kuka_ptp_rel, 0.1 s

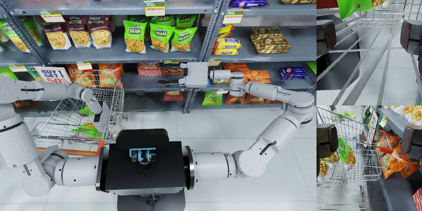R joints 7 38 141 90 23 45 -135, 576 -91 81, 20 96 -20, 98 -18 13, 101. L joints 133 -79 -104 -106 25 -36 68, 334 256 -216, -1 -6 -100, 100 -7 -1, 102. Camera -146 -30 928, 51 -3 -86, -4 -100 1

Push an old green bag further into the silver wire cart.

R: GRIP(100.4)
L: PTP_REL {A1 0.76, A2 -0.13, A3 0.22, A4 0.13, A5 0.06, A6 0.68, A7 -0.04}
L: GRIP(100.2)
